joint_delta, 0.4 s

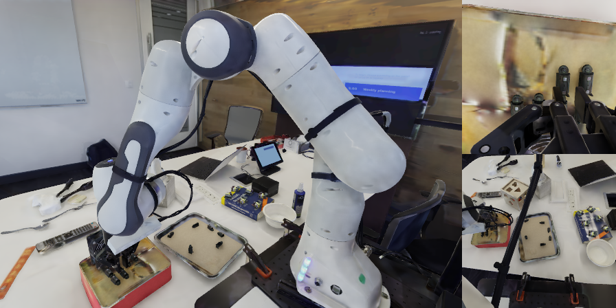R joints 38 44 -1 -120 3 166 24, 450 332 92, 1 1 -100, -16 99 1, 19. Camera -131 487 664, 65 -68 -35, -70 -71 6

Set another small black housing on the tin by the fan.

R428440529431433500328511
